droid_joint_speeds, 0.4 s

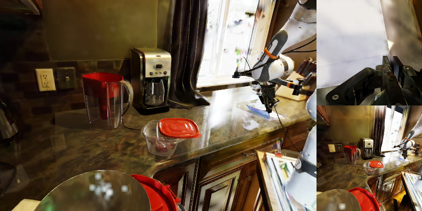R joints -45 8 -35 -138 -18 146 -95, 507 47 53, 9 -27 -96, -87 -49 6, 9. Camera -611 340 425, 88 31 -36, 35 -94 4

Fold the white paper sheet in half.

[-0.33, 0.19, 0.04, 0.40, 0.98, -0.57, -0.97, 1.00]
